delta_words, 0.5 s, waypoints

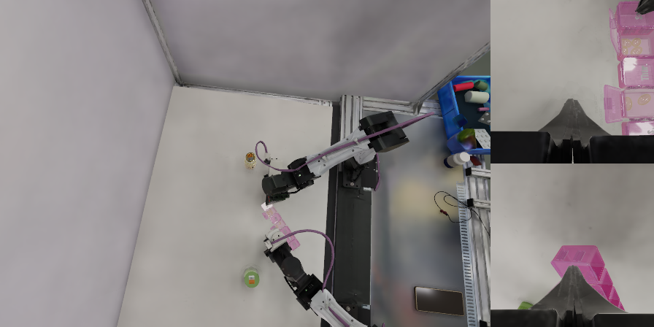R 88 1010 138, -39 92 -7, 90 40 15, 0. L 83 996 10, -49 46 74, 83 -2 56, 0. Camera 1044, 0 96 27, 100 0 0

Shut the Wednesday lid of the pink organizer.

R right 4 down 9 away 1 tipright 2 L right 8 up 9 away 8 tipleft 1
